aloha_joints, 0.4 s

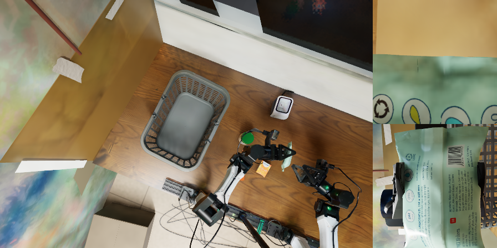R joints 1 75 45 31 -69 92, 324 -78 328, 33 94 -1, -2 -1 -100, 96. L joints -20 88 56 31 50 -91, 365 -17 325, 35 -94 -2, 3 -1 100, 65. Camera 180 396 1390, 13 5 -99, 37 -93 0
[-0.343, 1.544, 0.978, 0.538, 0.875, -1.584, 0.67, 0.014, 1.317, 0.786, 0.535, -1.207, 1.611, 0.99]

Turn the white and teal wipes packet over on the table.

[-0.343, 1.544, 0.978, 0.540, 0.875, -1.584, 0.56, 0.104, 1.324, 0.785, 0.541, -1.118, 1.610, 0.94]
